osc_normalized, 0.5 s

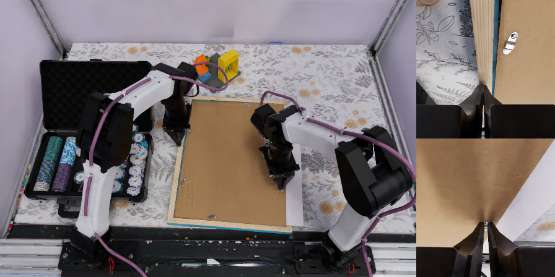R 199 -182 39, -3 -9 -100, 21 -98 8, 7. L 340 111 33, -2 -5 -100, -10 -99 5, 0. Camera -186 -5 929, 51 3 -86, 2 -100 -2

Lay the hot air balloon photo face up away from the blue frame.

[0.004, -0.005, -0.013, 0.024, 0.000, 0.005, 1.00, 0.000, 0.000, 0.000, 0.000, 0.000, 0.000, 1.00]
